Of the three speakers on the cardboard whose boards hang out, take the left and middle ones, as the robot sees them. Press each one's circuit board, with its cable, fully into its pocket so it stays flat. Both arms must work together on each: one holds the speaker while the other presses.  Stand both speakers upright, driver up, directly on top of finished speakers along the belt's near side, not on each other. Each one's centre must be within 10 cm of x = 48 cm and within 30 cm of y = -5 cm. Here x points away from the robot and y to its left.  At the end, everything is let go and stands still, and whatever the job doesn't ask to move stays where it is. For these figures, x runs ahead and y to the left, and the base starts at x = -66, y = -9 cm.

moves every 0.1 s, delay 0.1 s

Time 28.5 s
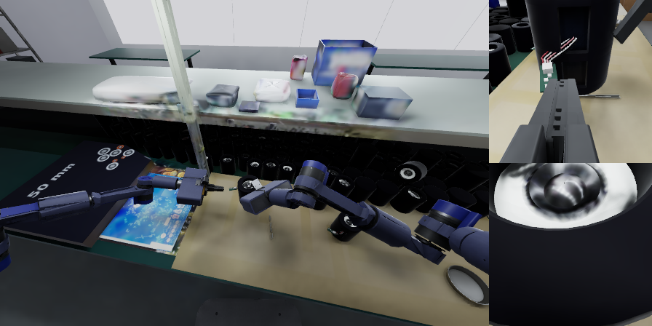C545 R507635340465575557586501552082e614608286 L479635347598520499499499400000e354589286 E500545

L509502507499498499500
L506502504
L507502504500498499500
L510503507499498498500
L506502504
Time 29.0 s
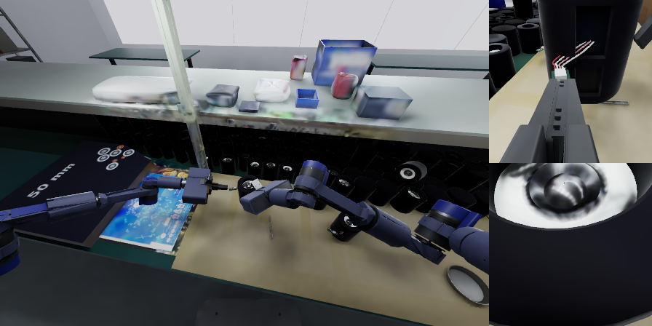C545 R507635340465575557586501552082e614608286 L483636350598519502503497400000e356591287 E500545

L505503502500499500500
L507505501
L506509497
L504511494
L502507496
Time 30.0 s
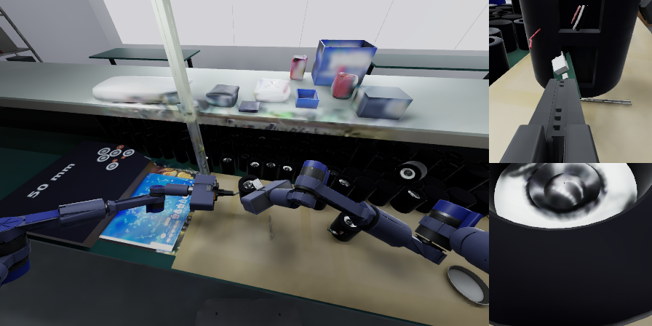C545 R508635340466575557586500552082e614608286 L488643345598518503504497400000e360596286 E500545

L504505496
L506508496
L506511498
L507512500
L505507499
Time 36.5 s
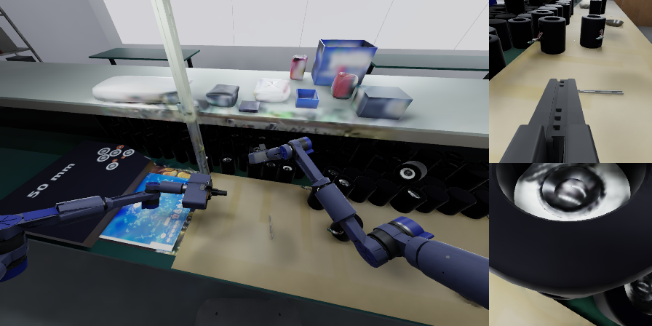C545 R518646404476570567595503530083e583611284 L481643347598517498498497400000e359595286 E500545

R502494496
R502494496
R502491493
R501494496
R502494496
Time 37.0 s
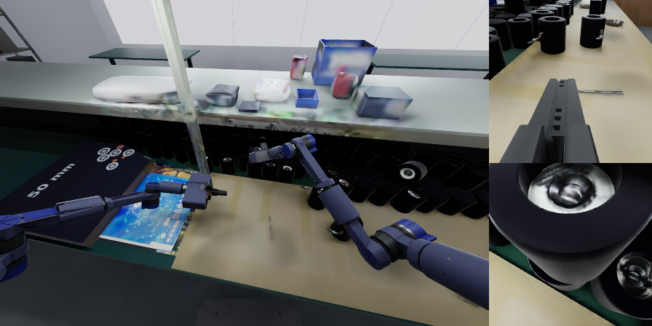C545 R519641401476570567595503530083e585613283 L481643347598517498498497400000e359595286 E500545

R503491493
R501494496
hold
hold
hold
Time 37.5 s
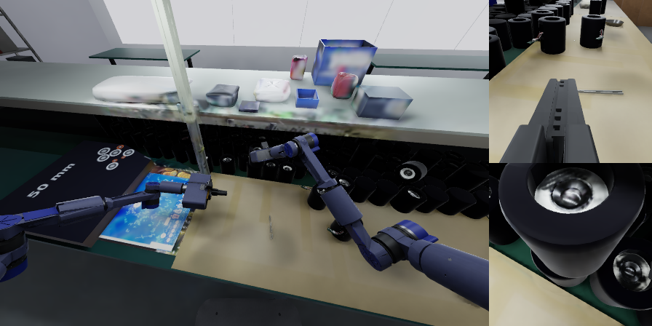C545 R520639399476570567595503530083e587614282 L481643347598517498498497400000e359595286 E500545

hold
R506501499e504502499
R520502498500503500500e515506498
R539505497500507501500e529511495
R555506492500509501500e542515491
R566508485500510500500e552516486
R572508477500510500500e561515481
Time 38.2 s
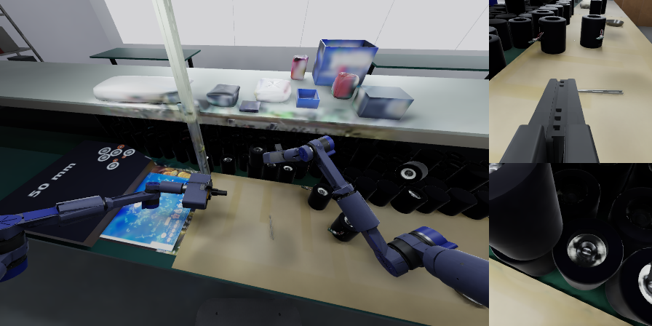C545 R536642395482570569598505520083e598620278 L478645346598517499499497400000e357596284 E500545

R572509468500509500500e566512476
R568508459500508499500e568507472
R564508451499507498500e567501469
R555508447498506497500e563495469
R547508446498505497500e557490470
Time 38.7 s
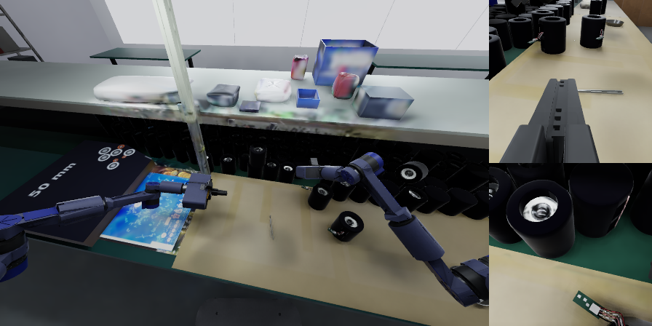C545 R574646371495571570600505503083e634623263 L479645346599517498499497400000e357596284 E500545

R538507448497503497500e549488472
R529506454497502497500e539487476
R520503464498501498500e529489482
R512502479e517493489
R505501493e506497496
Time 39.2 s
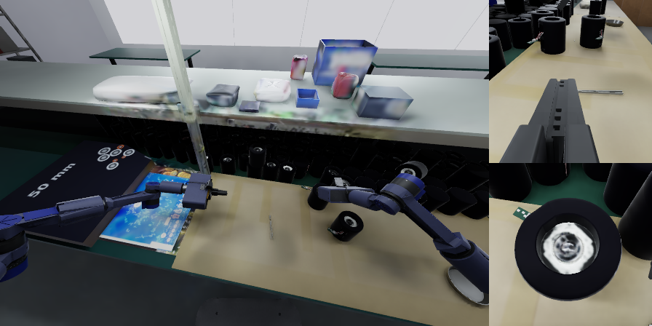C545 R586649351500574568600501499083e654619252 L479645346599517498499497400000e357596284 E500545

R502501498
R500500500
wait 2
R498506501499505500500
R495511502498510500500
R495507501498506500500
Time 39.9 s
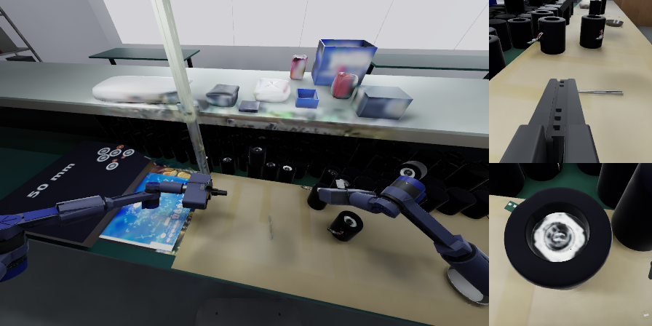C545 R589648350504574567600501493083e655618252 L481643347598517498498497400000e359595286 E500545

R495507501498506500500
R495511502498509500500
R495507501498505501500
R496506501498506501500
R496511502498510500500
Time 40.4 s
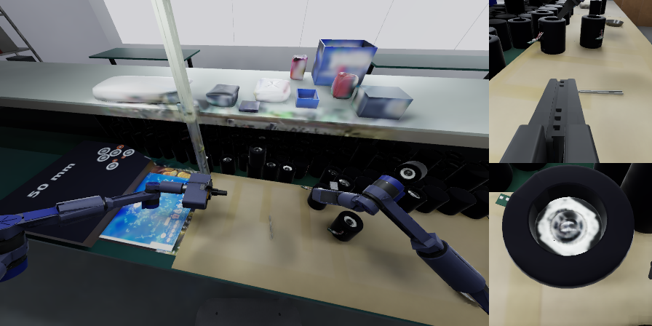C545 R588653351513577562598501478083e644624255 L481643347598517498498497400000e359595286 E500545

R495507501499506500500
R497507501499502500500
R499511503499503500500
R500513503
R500512502
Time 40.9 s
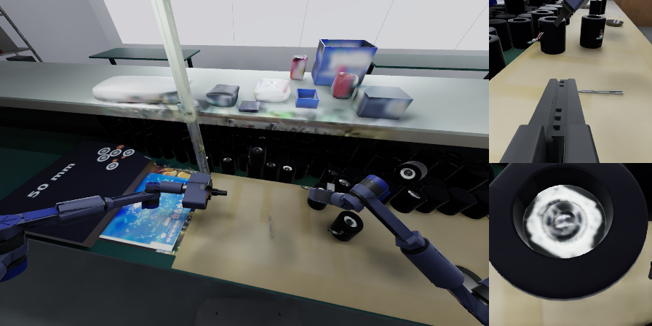C545 R586658352518578559596500471083e639626256 L481643347598517498498497400000e359595286 E500545

R500508502
R500507502
R501508502
R501509501
R500505501
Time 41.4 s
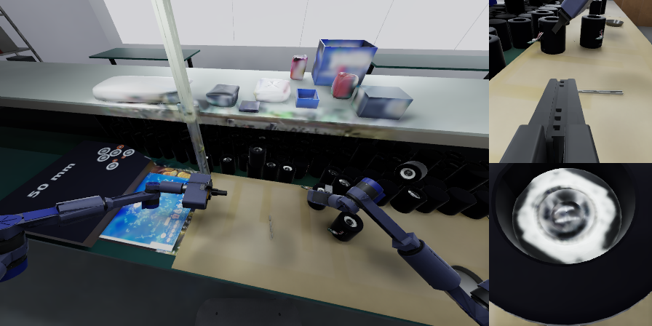C545 R586663353518578560596501471083e638627255 L481643347598517498498497400000e359595286 E500545

R500504502
R501505503
R501503502
R500501501500500500460
R500500500500500500460
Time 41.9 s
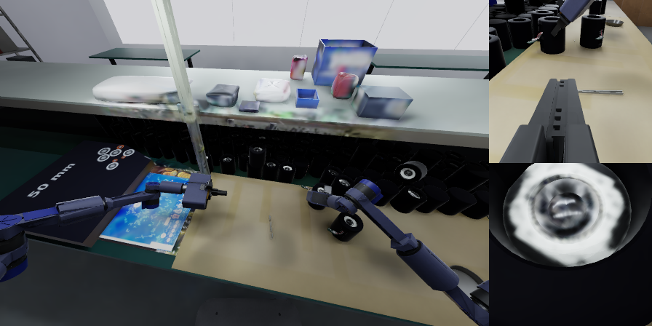C545 R587664354518578560596501471083e638627255 L481643347598517498498497400000e359595286 E500545

R500500500500500500460
R500500500
R500493500
R500488500
R500492500
R500491501
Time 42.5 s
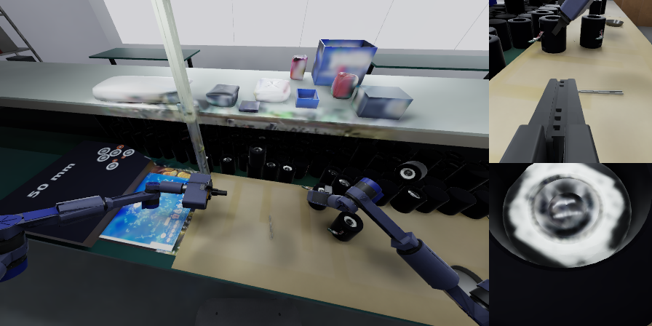C545 R587663353518579558595500470083e638627256 L481643347598517498498497400000e359595286 E500545

R499487500
R499491501
R500497501
hold
hold
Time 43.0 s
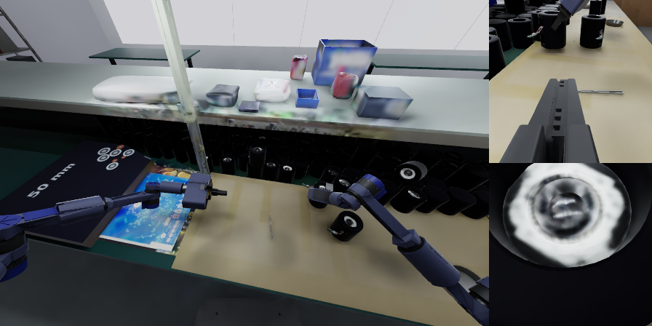C545 R587660353518579558595500470083e635625260 L481643347598517498498497400000e359595286 E500545

hold
R475496501499492501490e494498508
R416484500498475503490e479491527
R359467491499457504490e462481547
R338455473501447502490e454471555
R361455462503452499490e456467550
R414470468503469498490e470475532
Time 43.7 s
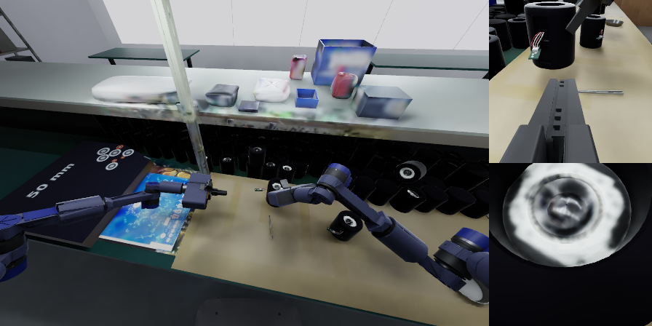C545 R529646346477580556593502536083e624618275 L481643347598517498499497400000e359595286 E500545

R467486487502488500490e488489513
R495498498
hold
hold
hold
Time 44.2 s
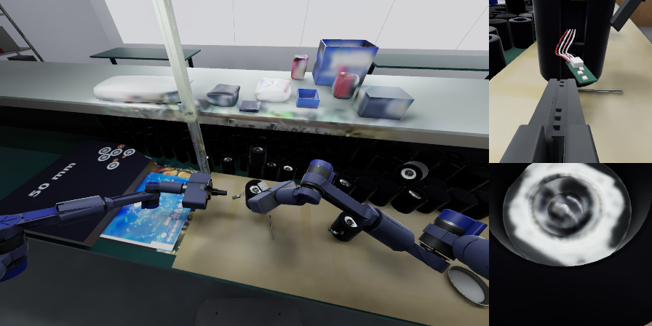C545 R511642340467579552584500554083e615614281 L478645346598517499499497400000e358596285 E500545

hold
L506501497501504500500
L510502494502507501500
L512503494502507501500
L512503493502508501500
L511505495501506501500
L510507497501503500500
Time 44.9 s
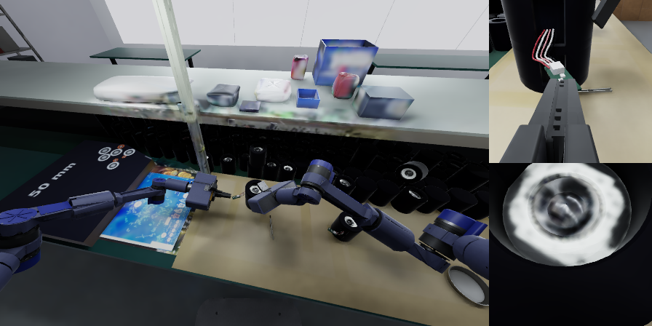C545 R511642340467579552584500554083e615614281 L483646343597519487487499401000e364596288 E500545

L508510499
L507511501
L508512501
L508512501
L509510501
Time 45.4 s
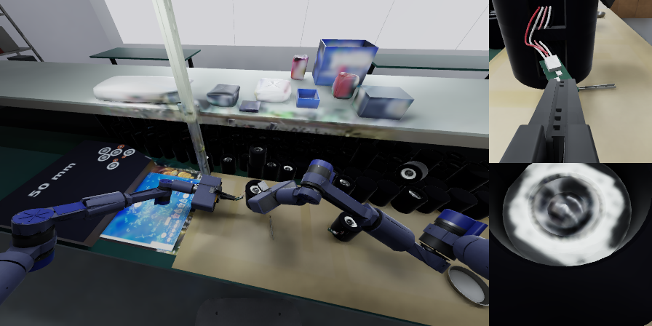C545 R511642340467579552584500554083e615614281 L487651343597519486486501401000e371599289 E500545

L510509501
L511508501
L512508500
L512507500
L512506501
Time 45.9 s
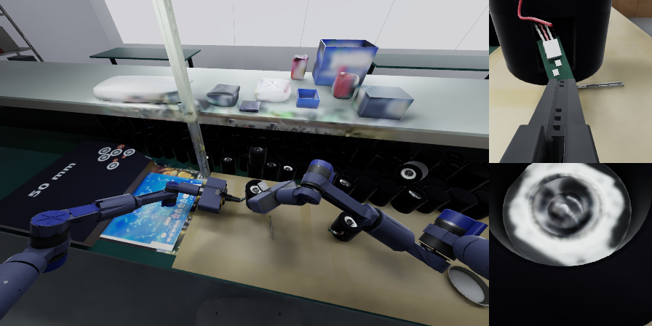C545 R511642340467579552584500554083e615614281 L492656344597519486486500401000e378602290 E500545

L511504502
L511502503
L511501503
L510501502
L506501501
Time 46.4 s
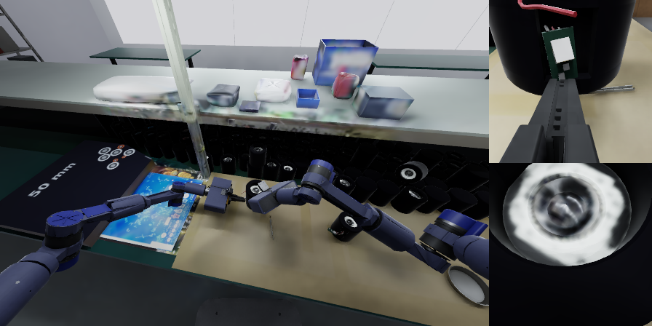C545 R512643340468579552585500553083e615614281 L498658346597519486485501401000e385603290 E500545

L502500500
L495500500
L490501500
L488501500500497500500
L488500500500495500500
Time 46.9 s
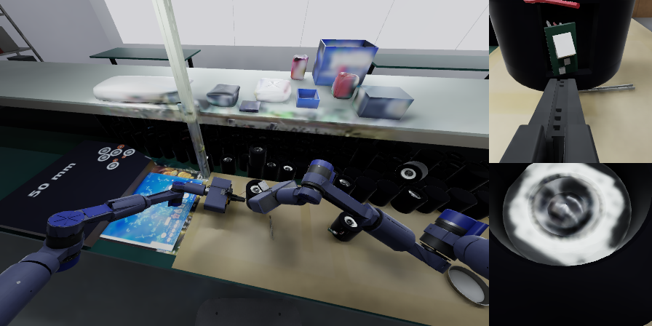C545 R512642340467579552585500553083e615614281 L496658345597519487487500401000e383604290 E500545

L491500500500497500500
L492500499500496500500
L492501499500494500500
L492501499499495500500
L491497499499497500500
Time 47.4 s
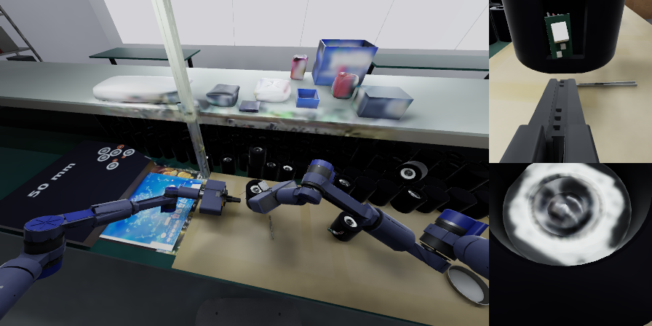C545 R512642340467579552585500553083e615614281 L492658345598519495495500400000e373604287 E500545

L491493500
L491491501
L492491501
L492490501
L492490500
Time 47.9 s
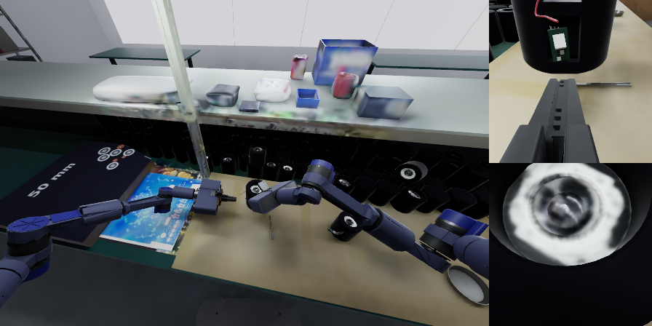C545 R512642340467579552585500553083e615614281 L487654345598519496497499400000e367602286 E500545

L495495500
L498499500
hold
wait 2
R506499516501503500490e499499501
R526496557502511500490e497498503
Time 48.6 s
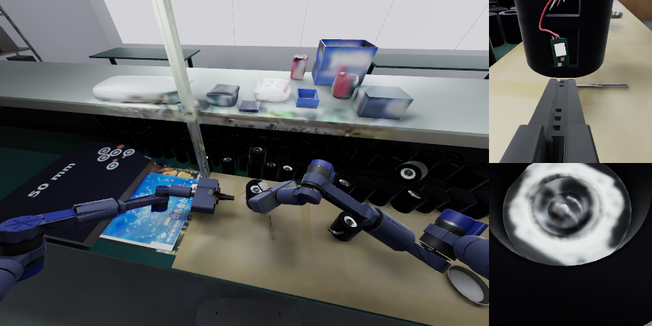C545 R512642341467579552585500553083e615614282 L485652345598519497497500400000e365600286 E500545

R553495597502521500490e494496505
R578498612501526500490e493495507
R591502601499526500490e494494507
R584507575498522501490e495495506
R554508541498513501490e497497504
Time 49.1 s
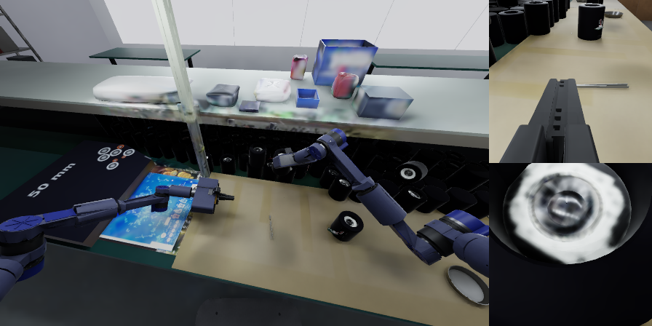C545 R552642393493578562599500512083e612612284 L485652345598519497497500400000e365600286 E500545

R520504513499505500490e499499501
R504500502
hold
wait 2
R500506500
R500512500
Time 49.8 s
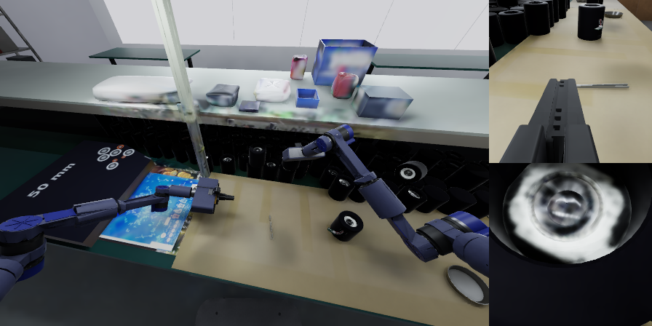C545 R557643396495579561600500508083e612611285 L485652345598519497497500400000e365600286 E500545

R500509500
R500507500
R500507500
R500508500
R500509500
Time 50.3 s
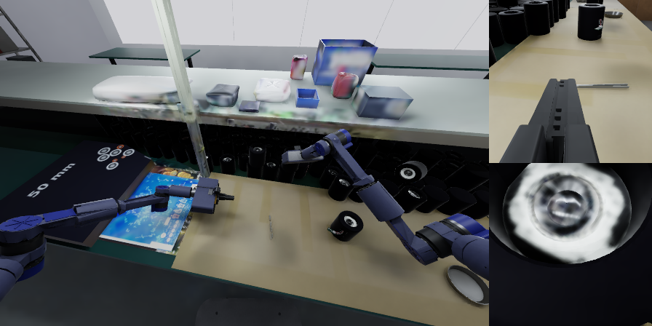C545 R557648396495579562600500508083e612613284 L485652345598519497497500400000e365600286 E500545

R500505500500500500514
hold
hold
hold
hold
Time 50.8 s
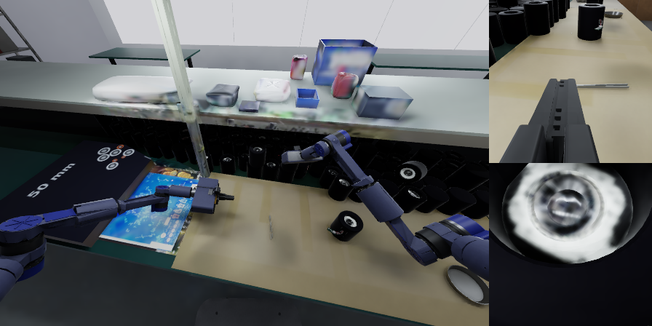C545 R557648397495578562600500508084e612613284 L485652345598519497497500400000e364600286 E500545

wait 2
R501496495 L497495500500499500540
R501491491 L494490501500499500540
R501495495 L495494501500500500540
R500494496 L495494501500500500540
R500490493 L493490500500500500537
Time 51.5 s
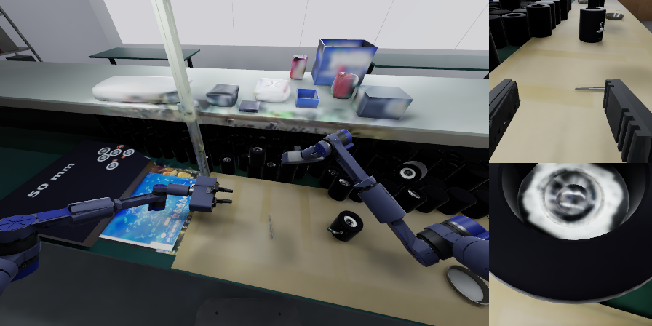C545 R557646394495578562600500508083e613613283 L484650345598519497498500400053e362599285 E500545

R501494495 L495493500501500500520
R501494495 L495493501500500500506
R501490493 L493491500
R500494496 L495494501
R501494495 L495493501
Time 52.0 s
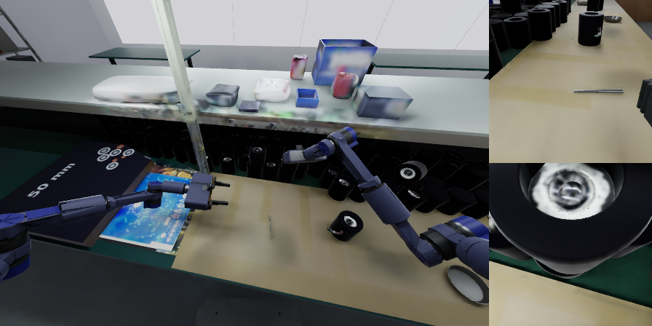C545 R560640392495578562600500507083e616611283 L483643347598519497497499400081e360594287 E500545

R501491492 L494490500
R500494496 L495494500
L498498500
hold
hold
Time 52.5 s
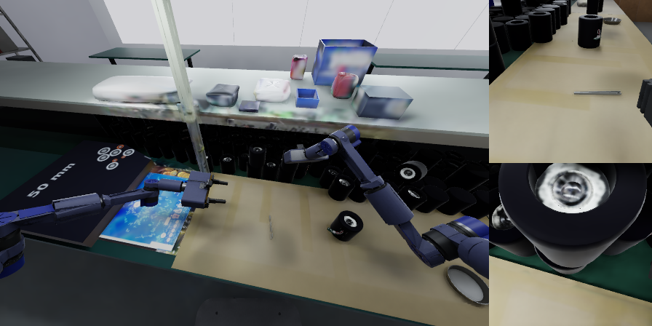C545 R560638390495578562600500508083e617611283 L481640347598519497497499400081e358592287 E500545

hold
hold
hold
hold
hold
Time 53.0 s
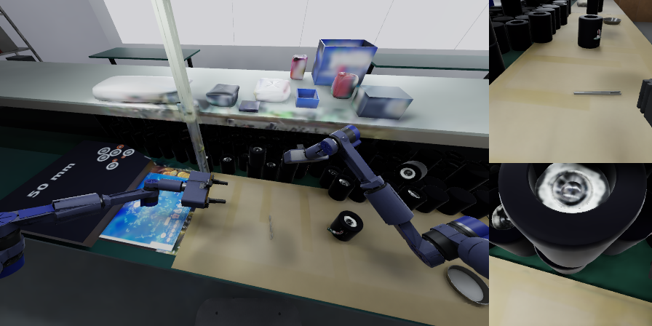C545 R560638390495578562600500508083e617611283 L481640347598519497497499400081e358592287 E500545

hold
hold
hold
hold
hold
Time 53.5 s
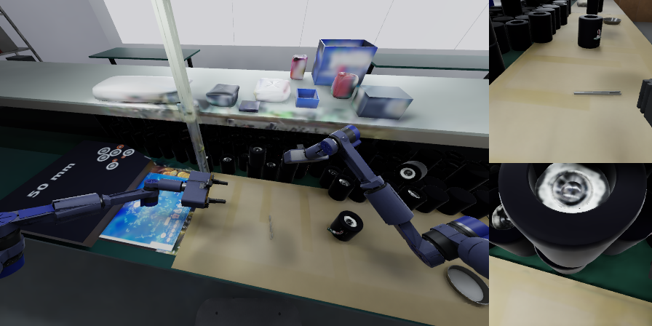C545 R560638390495578562600500508083e617611283 L481640347598519497497499400081e358592287 E500545

done
